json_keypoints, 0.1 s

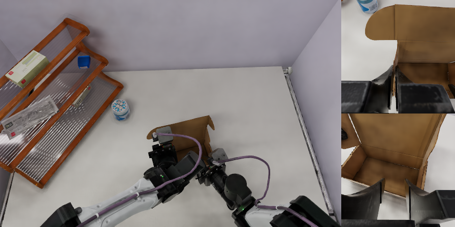R 313 -110 61, 84 49 -24, 50 -86 -1, 43. L 333 22 108, 84 19 -51, 23 -97 2, 5. Camera 58 13 918, 46 -3 -89, -4 -100 1
{"right": {"points": [211.9, -168.7, 89.0, 296.8, -82.5, 61.1, 328.5, -137.0, 60.6]}, "left": {"points": [232.6, -0.3, 169.2, 336.3, 10.5, 108.5, 330.5, 34.5, 107.9]}}

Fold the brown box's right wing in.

{"right": {"points": [211.5, -169.1, 85.8, 295.4, -82.7, 55.2, 327.9, -138.3, 55.0]}, "left": {"points": [230.3, -3.1, 168.5, 334.5, 5.1, 107.6, 327.0, 35.6, 107.0]}}
